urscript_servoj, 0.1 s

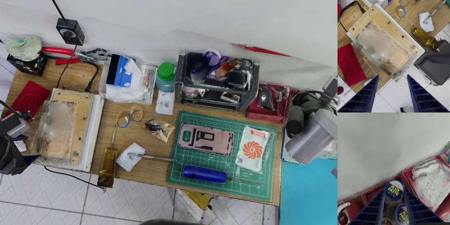R joints -45 -62 55 -94 -21 62 -3, 519 -387 64, 65 -33 -69, -46 -89 0, 38. L joints -46 128 -74 -128 128 28 142, 256 370 172, 30 -30 -91, -71 -70 0, 57. Camera 168 9 961, 27 3 -96, 13 -99 0
servoj([-0.7934, -1.0866, 0.9587, -1.6387, -0.3648, 1.0766, -0.0542]) # right
rq_move(161) # right
servoj([-0.8078, 2.2341, -1.2946, -2.2284, 2.2293, 0.4892, 2.4697]) # left
rq_move(114) # left

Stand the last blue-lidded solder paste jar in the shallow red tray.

servoj([-0.7845, -1.0654, 0.9662, -1.6107, -0.3409, 1.0594, -0.0444]) # right
rq_move(178) # right
rq_move(113) # left
